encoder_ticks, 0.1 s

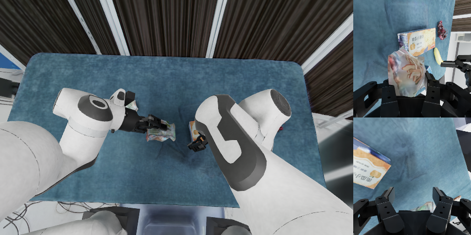R joints -13 -20 30 -158 55 130 57, 341 -65 184, -6 48 -87, -80 50 34, 65. L joints 19 -12 -26 -158 -75 124 1, 369 73 177, 6 -75 -66, 7 -66 75, 40. Camera 145 -21 868, 37 5 -93, 11 -99 -1
1898,1819,2392,254,2669,3522,2695,65,2269,1907,1757,253,1196,3460,2065,40

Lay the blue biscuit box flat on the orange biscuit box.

1844,1684,2436,170,2485,3490,2891,75,2269,1907,1757,253,1196,3460,2065,40
